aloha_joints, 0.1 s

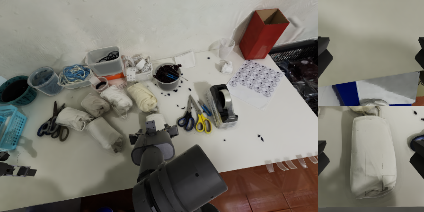R joints -38 98 58 -85 10 98 22, 584 -71 161, 57 15 -81, 26 -97 1, 78. L joints -126 -79 111 -111 -33 139 -39, 405 426 96, -2 1 -100, 3 -100 -1, 78. Camera 415 -149 651, 47 12 -87, 9 -99 -9
[-2.192, -1.370, 1.932, -1.937, -0.577, 2.430, -0.673, 1.00, -0.667, 1.704, 1.006, -1.485, 0.176, 1.715, 0.391, 1.00]

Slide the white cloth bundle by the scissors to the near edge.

[-2.192, -1.370, 1.932, -1.937, -0.577, 2.430, -0.673, 1.00, -0.671, 1.701, 1.011, -1.472, 0.182, 1.701, 0.384, 1.00]
